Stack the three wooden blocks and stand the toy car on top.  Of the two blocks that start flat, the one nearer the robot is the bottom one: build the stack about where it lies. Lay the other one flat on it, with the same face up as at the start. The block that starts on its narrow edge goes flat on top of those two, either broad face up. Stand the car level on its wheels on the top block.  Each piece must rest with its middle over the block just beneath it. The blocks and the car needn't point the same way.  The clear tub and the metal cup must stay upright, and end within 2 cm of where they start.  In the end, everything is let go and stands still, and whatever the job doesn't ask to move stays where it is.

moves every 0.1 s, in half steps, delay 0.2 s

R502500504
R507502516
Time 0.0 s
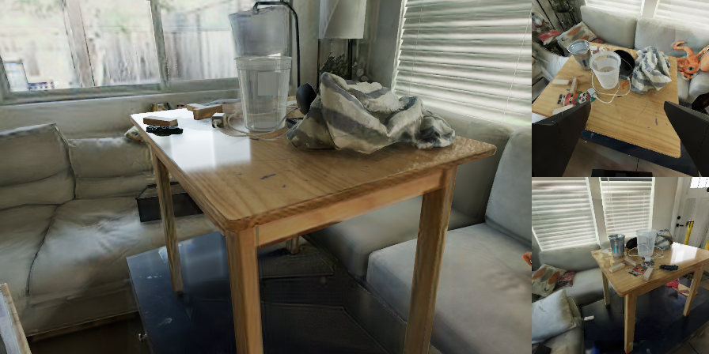C523 R471478374555564553570499428087

R514504535500500504500
R521504553500500504500
R524508570498500504500
R527516588498502506500
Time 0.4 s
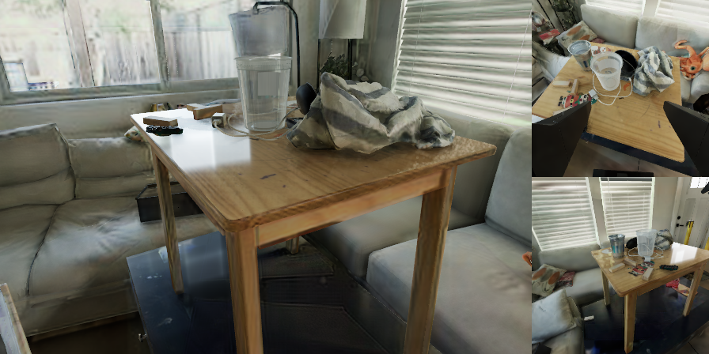C523 R472479379554565553570500428086

R524526604498502506500
R519536617498500506500
R515546627498500506500
R506558635498500506500
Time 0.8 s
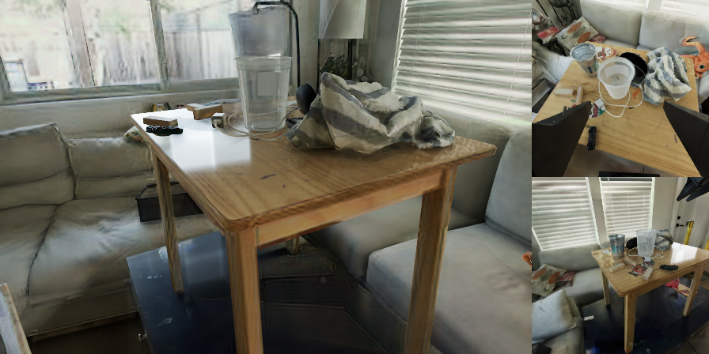C523 R477483395552568551569501428086

R494572638496502504500
R482582637
R470590632498502502500
R461594624498500504500
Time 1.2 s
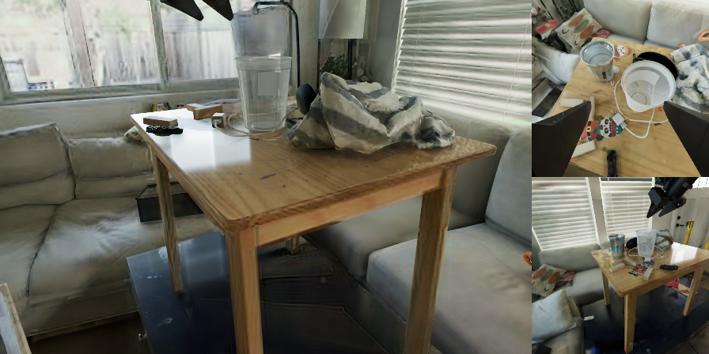C523 R477498425550572549569501428086

R455596614
R450596599498500500500
R449590583
R450582567
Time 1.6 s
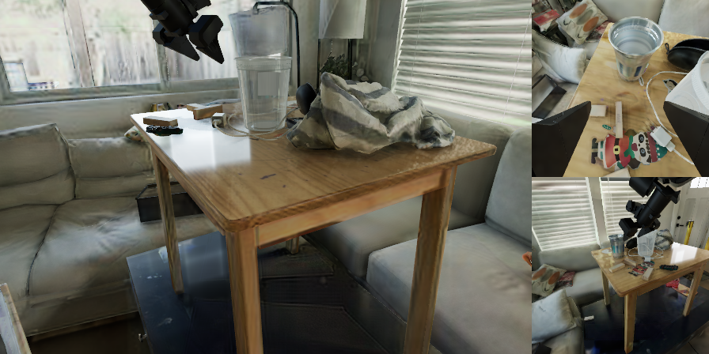C523 R468518449549574547569501428086

R457566552498500500500
R470548536
R481528521
R494512508
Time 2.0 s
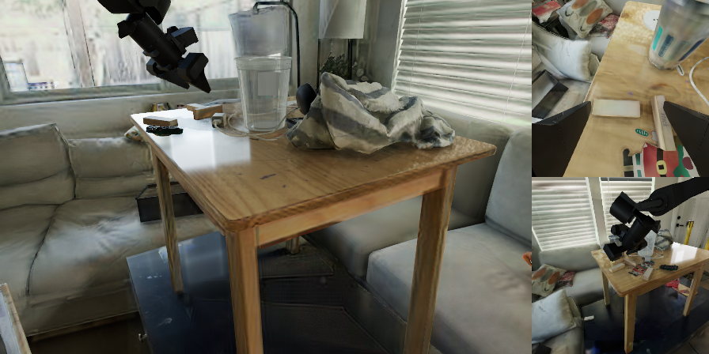C523 R459534461549574546569499428086

hold
hold
hold
hold
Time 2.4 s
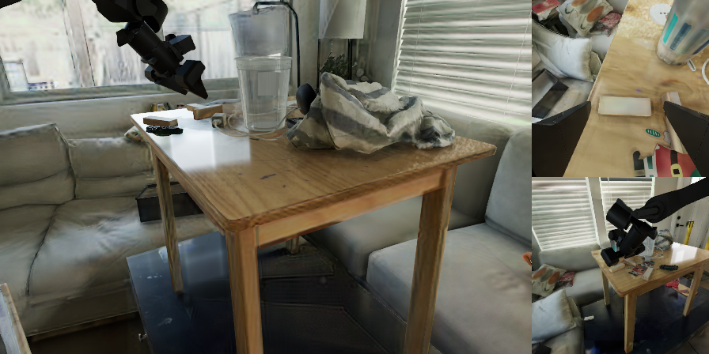C523 R457536463549574546569499427086

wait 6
R500506502500504500500
R504514504500506500500
R504522504500506500500
R500522506500504500500
R502518504
R502514504
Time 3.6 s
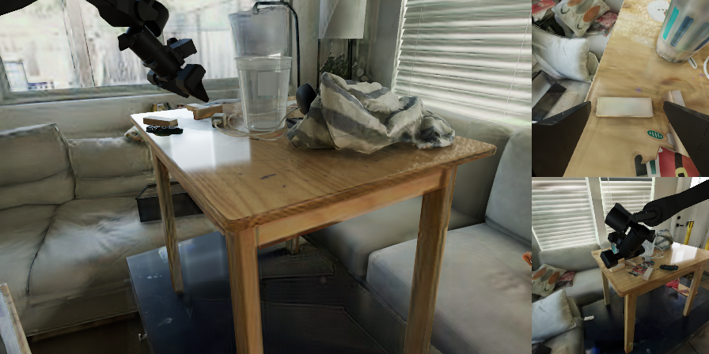C523 R458539463551574544566499425086

R502516504
R504518502
R504514502
R502512502
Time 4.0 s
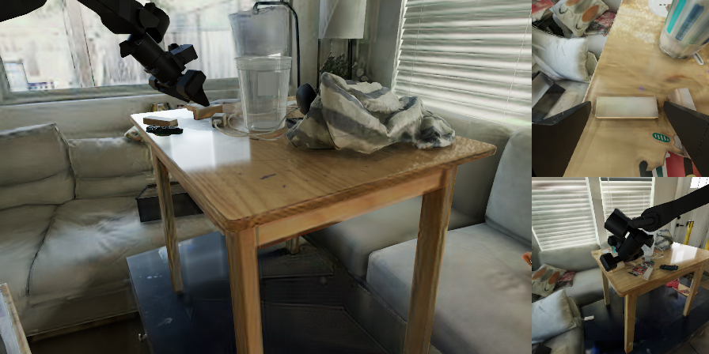C523 R458542464551574544566499425086

R502510502
R502508502
R502506502
R500504500
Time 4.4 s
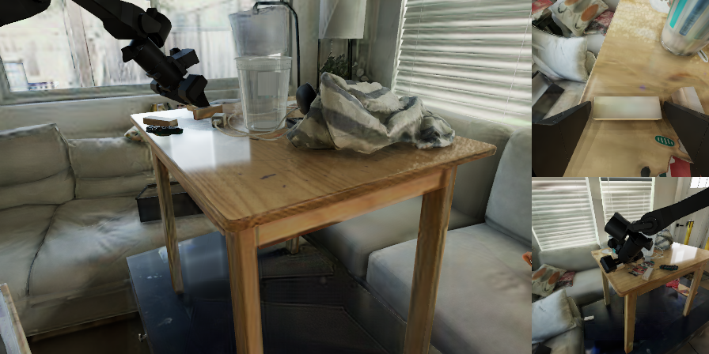C523 R459544464551574544566499424086

R500502500500500500460
R500504500500500500460
R500500502500500500460
R498502500500500502460
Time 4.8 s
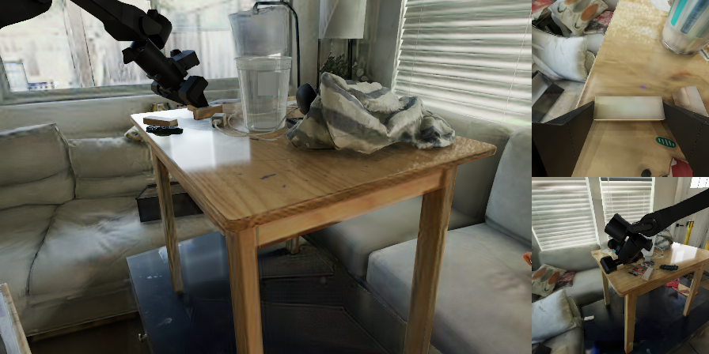C523 R459545464551574544565499424073

R498500500500500500460
R500500500500500500460
hold
hold
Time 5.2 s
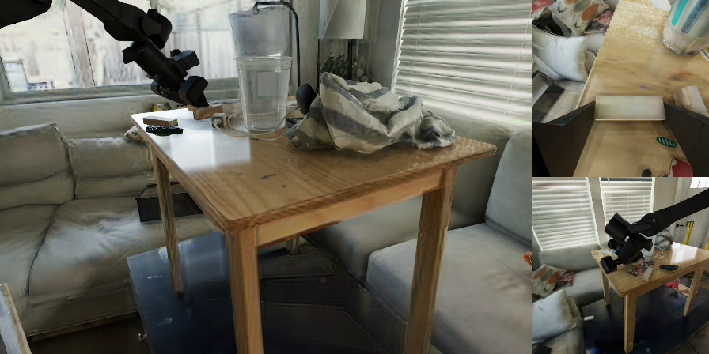C523 R459545464551574544566499424072

R498494498
R500484498
R498476494
R498470494
